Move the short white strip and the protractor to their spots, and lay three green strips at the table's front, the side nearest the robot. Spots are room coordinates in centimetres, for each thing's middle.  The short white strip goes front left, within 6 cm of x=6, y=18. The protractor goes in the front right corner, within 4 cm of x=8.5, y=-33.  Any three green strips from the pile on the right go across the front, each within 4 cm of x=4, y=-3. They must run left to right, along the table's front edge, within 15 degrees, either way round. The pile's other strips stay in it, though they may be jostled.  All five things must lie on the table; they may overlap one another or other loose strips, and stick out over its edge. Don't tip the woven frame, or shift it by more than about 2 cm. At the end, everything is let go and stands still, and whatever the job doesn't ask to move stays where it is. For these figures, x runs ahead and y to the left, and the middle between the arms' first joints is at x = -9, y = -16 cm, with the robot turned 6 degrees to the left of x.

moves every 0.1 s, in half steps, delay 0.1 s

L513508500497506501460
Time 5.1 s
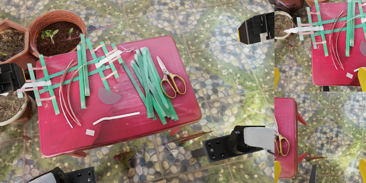C569 R585611337493588547598497520093 L412612302491588546598499521093

L523516499497514503460
L545532498492524506460
L558538496493534508475
L565534494494538511485
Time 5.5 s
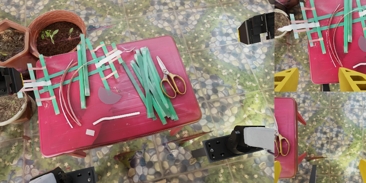C569 R585611337493588547598497520093 L417617303495591542599499513039

L566532492498540512500
L565532494498540514500
L564536496496542513500
L562536497496540513500
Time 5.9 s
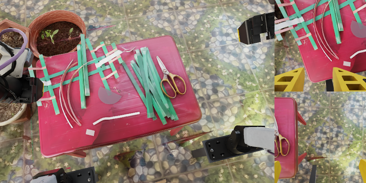C569 R585611337493588547598497520093 L429625301501593537600502491030

L560536496496540513500
L561536494496540511500
L560536496496540511500
L562538497496540511500
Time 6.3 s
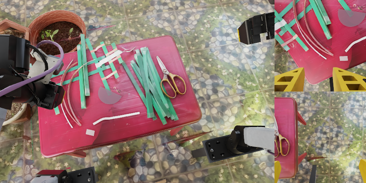C569 R585611337493588547598497520093 L441632300504595531595506469030

L562540497496540511500
L563544499494540511500
L561548501492540512500
L563552501490542511500
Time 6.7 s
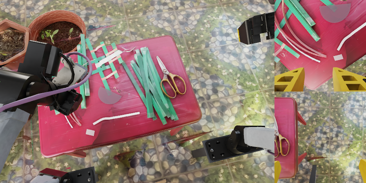C569 R585611337493588547598497520093 L453639299507596526585508448030

L563552499490542511500
L564550497490542511500
L564550497490542511500
L564552497490542511500
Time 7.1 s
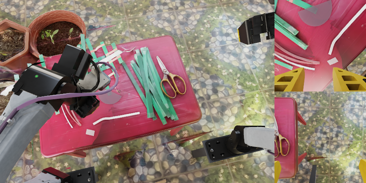C569 R585611337493588547598497520093 L464647298507598519571508430030

L562554497490542511500
L563554495488542511500
L563552493488542511500
L563554495488542511500
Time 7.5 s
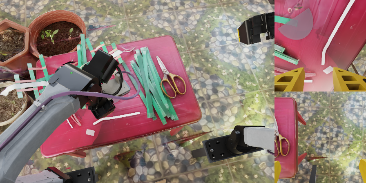C569 R585611337493588547598497520093 L475656297506599511554506416030

L562552497491544510500
L554550501491542508500
L545544504494538504500
L534532507495530503500
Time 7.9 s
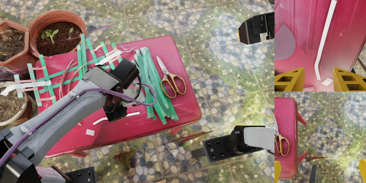C569 R585611337493588547598497520093 L484667296501600503536503407030

L523528505497528501500
L516526503496524501500
L513524500496522501500
L508522496495518503500
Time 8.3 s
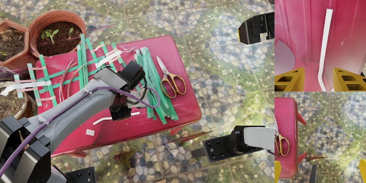C569 R585611337493588547598497520093 L487672297501600503525502403030

L505522491493516502500
L502522488492512504500
L500526487492512504500
L499526485492510506500
